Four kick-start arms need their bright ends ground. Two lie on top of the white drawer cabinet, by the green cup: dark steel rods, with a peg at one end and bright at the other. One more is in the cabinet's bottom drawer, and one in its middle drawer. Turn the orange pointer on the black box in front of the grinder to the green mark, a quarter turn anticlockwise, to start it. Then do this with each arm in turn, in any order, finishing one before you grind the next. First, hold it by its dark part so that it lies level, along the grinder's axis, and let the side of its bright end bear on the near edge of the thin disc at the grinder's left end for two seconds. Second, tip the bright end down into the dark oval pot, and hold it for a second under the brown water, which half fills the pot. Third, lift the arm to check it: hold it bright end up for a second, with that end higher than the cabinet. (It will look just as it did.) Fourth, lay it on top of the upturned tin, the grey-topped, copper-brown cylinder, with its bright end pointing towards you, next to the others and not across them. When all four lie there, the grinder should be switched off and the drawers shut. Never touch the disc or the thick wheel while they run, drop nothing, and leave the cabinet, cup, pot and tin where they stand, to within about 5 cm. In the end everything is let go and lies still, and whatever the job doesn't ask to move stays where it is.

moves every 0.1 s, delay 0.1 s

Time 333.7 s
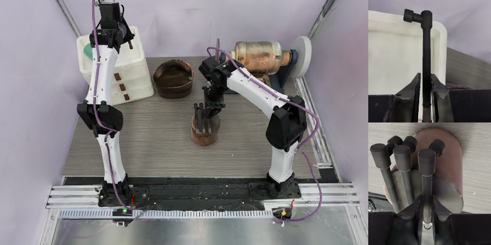C561 R518693366480598509598520503011 L435648439489546588593474525011

hold
hold
hold
hold
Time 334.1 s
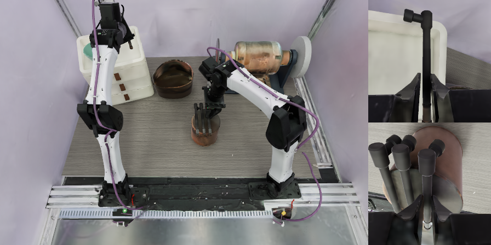C561 R518693366480598508598520503011 L435648439489546588593474525011

hold
hold
hold
hold
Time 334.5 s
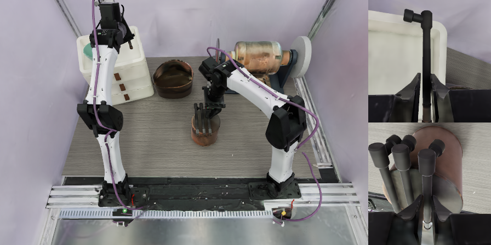C561 R518693366480598508598520503011 L435648439489546588593474525011

hold
hold
hold
hold
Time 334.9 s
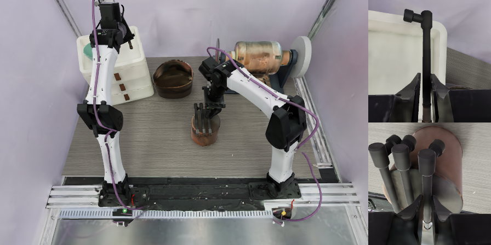C561 R518693366480598508598520503011 L435648439489546588593474525011

hold
hold
hold
hold
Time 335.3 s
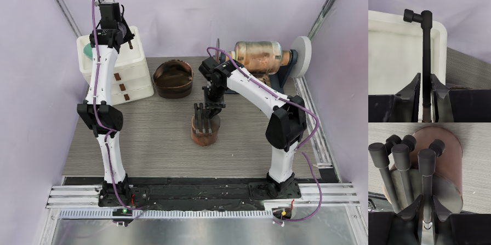C561 R518693366480598508598520503011 L435648439489546588593474525011

hold
hold
R500501500 L503494486
R500502500 L507488473
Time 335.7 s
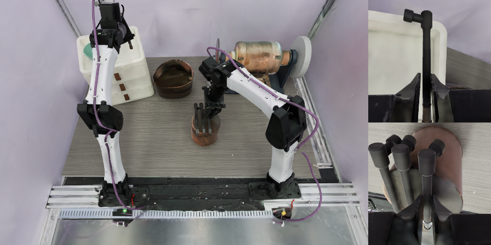C561 R518693366480598508598520503011 L435648439489546588593474525011

R500502500 L509481460
R500502500 L509472466503499499490
R500502500 L510463465507498499490
R500502500 L508466464507497499490
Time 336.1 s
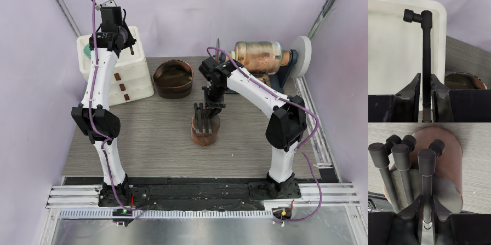C561 R518693366480598508598520503011 L439645429491547588594474523011

R500502500 L509476459504497499490
R500501500500500500514 L517479460505498497490
R500500500500500500508 L523480464509499495490
R500500500500500500507 L522485473509499495490
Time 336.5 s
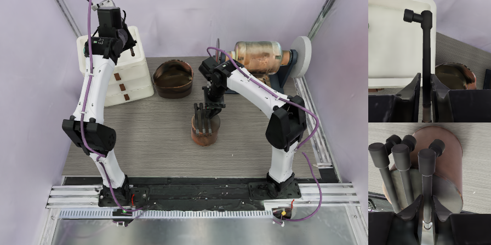C561 R517692366478597508598521503020 L444639417492544590594472522011

R504501500 L527491482511500492490
R504501500 L532495490514500490490
R504501500 L531500495514500489490
R504497499 L535505493513502488490
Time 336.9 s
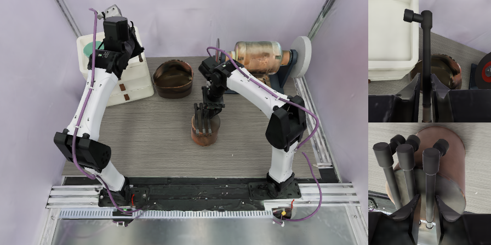C561 R517692366479597508598521503019 L454640409498537593592465516011

R505494498 L535504492515502487490
R506490497499500499500 L534503490516502486490
R506484496499499501500 L533503485516503485490
R504477497500499504500 L533499483518503483490
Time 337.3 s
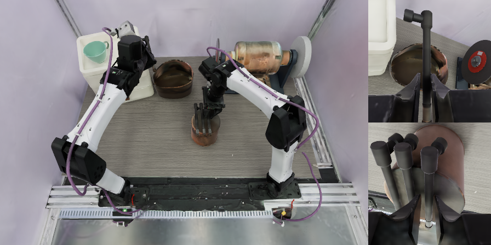C561 R518692365480598506598520502019 L465647404507530595589455507011

R501472499501499507500 L530498483518503483490
R498467501502498511500 L526499479517503482490
R496463503502498514500 L524500477516503482490
R494459504503497517500 L522503474514503482490
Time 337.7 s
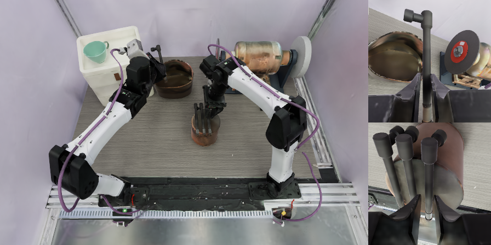C561 R518689365477597506597523502019 L475653396516519597583444497011

R495463502503497515500 L515497483512502486490
R490463503504495516524 L513498481512503485490
R486462505505494518524 L511499477512503483490
R481459509507493520518 L513506468512504482490
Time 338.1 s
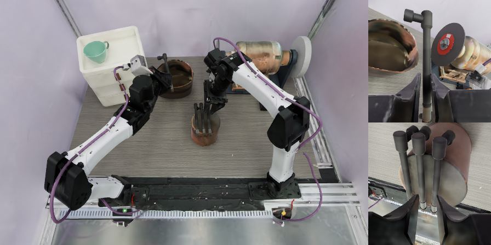C561 R516683367467594506594533504041 L479657389522509597576436489011

R478461511507492520500 L515510463511506482490
R475463514508491521500 L513509464511506481490
R473466516509490521500 L508509465510506481490
R477475515507492517500 L504502475508504484490
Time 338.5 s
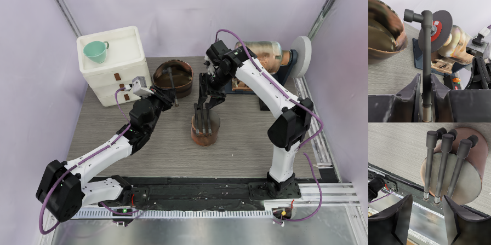C561 R511674369453588509588546511042 L483665376530500595566428479011

R473475518508490518500 L502493486507502488490
R469472521509488521500 L501487497506500491490
R465465524512486524500 L500488500505499493490
R465462523513485526500 L501494500503499495490
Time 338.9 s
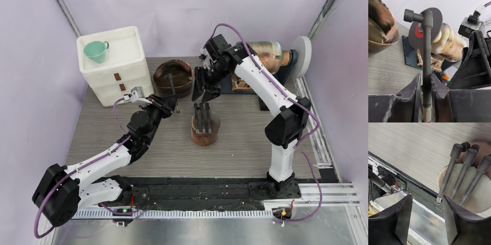C561 R504669373441581509580556520042 L484663372532493595560424474011

R473467518511487521500 L501499500501500497490
R476469515510488520500 L502502500
R479470513510488518500 L501504500
R480471513510489518500 L502504500
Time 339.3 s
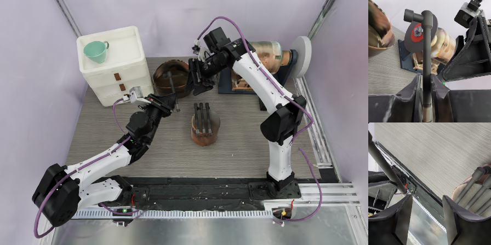C561 R498663377430571508569565531042 L484662372531490595558423473011

R483474512510490516500 L502504500
R486476511509491514500 L502503501
R488477510509492513500 L501503501
R489477510508492513500 L501504501
